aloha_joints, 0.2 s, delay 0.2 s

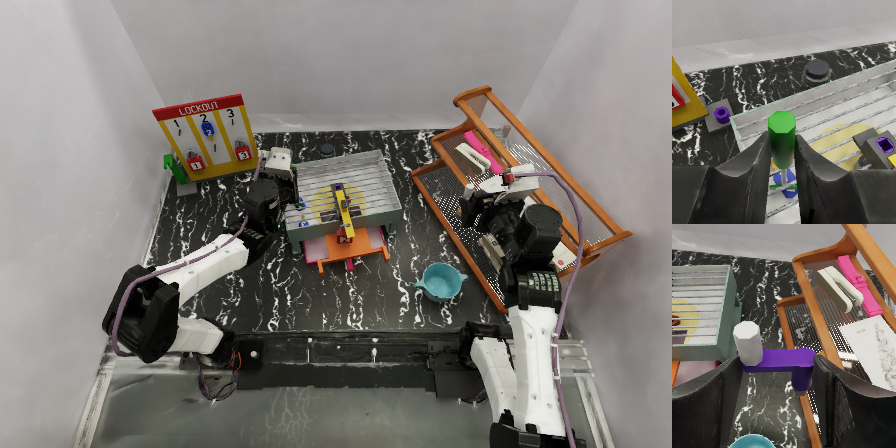R joints -6 36 46 -20 -17 -2, 269 -286 303, 97 18 -16, 18 -98 -1, 57. L joints -31 77 44 27 -20 -2, 394 134 233, 98 -18 -10, -18 -98 0, 18. Camera -192 2 962, 51 2 -86, 1 -100 -2
[-0.540, 1.337, 0.759, 0.469, -0.351, -0.036, 0.20, -0.112, 0.625, 0.805, -0.345, -0.289, -0.028, 0.62]

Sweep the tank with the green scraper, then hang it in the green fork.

[-0.327, 1.291, 0.736, 0.490, 0.278, 0.011, 0.00, -0.112, 0.625, 0.805, -0.345, -0.289, -0.028, 0.18]
